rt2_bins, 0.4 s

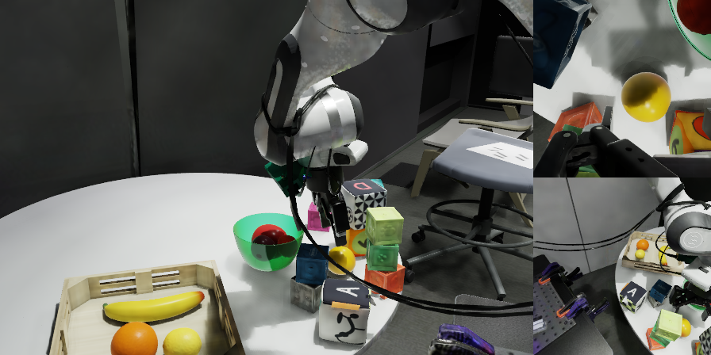R 435 -397 86, -17 -11 -98, 55 -83 0, 82. Camera 234 547 570, 32 -88 -35, -94 -34 0

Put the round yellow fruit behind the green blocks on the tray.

0 128 128 128 128 128 128 18
